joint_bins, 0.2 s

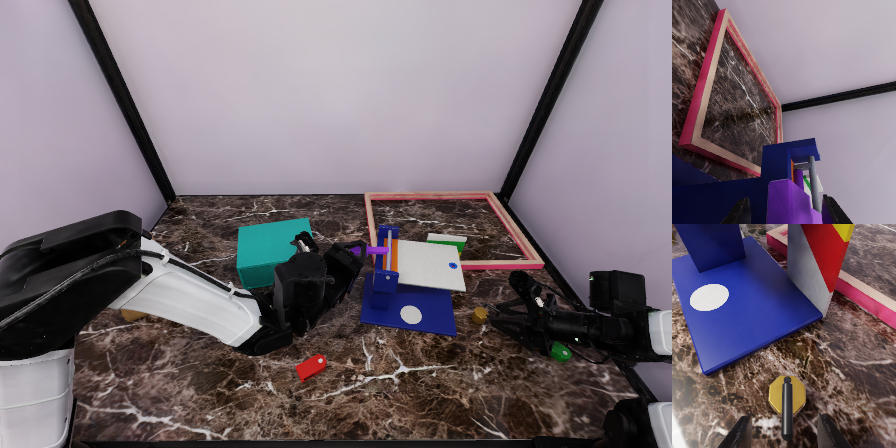R joints -12 74 12 4 -51 -49, 244 -332 47, 55 65 -53, 76 -65 -1, 38. L joints -63 118 57 54 -29 -79, 319 -38 156, 83 -55 -11, -4 -25 97, 42. Camera -89 1 581, 76 1 -65, 0 -100 -1

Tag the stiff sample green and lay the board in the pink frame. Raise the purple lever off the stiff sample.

109 111 138 80 119 100 114 128 136 127 152 128 109 118
